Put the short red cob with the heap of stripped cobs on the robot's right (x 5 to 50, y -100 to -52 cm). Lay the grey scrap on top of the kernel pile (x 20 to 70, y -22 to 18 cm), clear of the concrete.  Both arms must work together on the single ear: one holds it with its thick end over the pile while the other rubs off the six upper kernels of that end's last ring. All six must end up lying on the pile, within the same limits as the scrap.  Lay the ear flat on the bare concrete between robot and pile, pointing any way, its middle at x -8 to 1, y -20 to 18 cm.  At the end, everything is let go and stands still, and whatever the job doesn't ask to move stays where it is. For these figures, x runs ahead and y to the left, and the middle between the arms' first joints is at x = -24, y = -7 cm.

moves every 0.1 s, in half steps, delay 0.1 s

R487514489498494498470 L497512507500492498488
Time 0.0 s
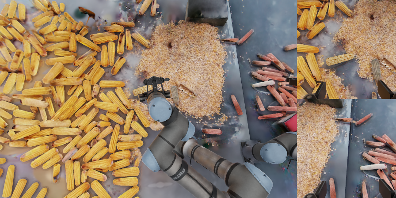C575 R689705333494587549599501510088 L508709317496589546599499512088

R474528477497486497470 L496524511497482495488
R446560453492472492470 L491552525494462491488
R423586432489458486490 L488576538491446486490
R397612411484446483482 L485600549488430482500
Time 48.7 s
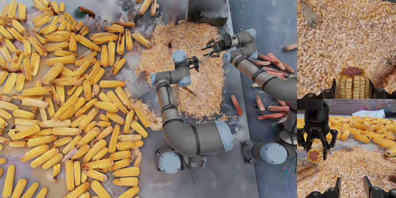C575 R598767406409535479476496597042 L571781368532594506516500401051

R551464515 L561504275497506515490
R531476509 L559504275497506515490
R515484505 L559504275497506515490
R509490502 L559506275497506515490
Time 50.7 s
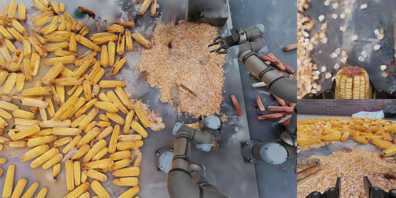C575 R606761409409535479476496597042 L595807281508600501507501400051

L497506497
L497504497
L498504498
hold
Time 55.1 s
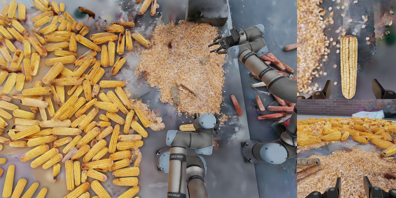C575 R606761409409535479476496597042 L579779279509600501507500400072

hold
hold
hold
hold
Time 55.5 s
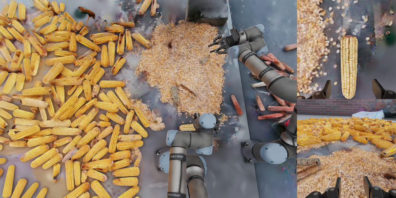C575 R606761409409535479476496597042 L579779279509600501507500400072

hold
hold
hold
hold
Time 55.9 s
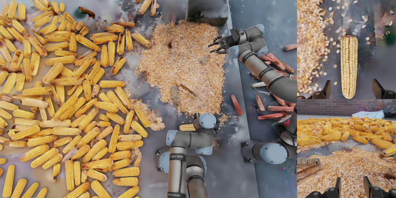C575 R606761409409535479476496597042 L579779279509600501507500400072

done
